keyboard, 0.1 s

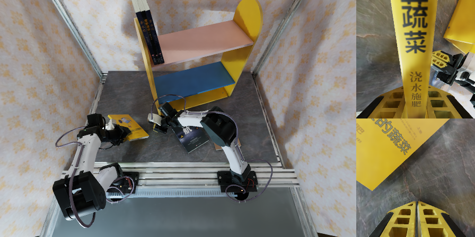R -141 841 399, -70 71 1, 8 6 99, 0. L -261 755 323, 52 75 40, 52 -65 55, 12. Camera 854, 0 87 48, 100 0 0

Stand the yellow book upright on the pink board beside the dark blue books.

R> d2 r2 w1 L> r1 x12
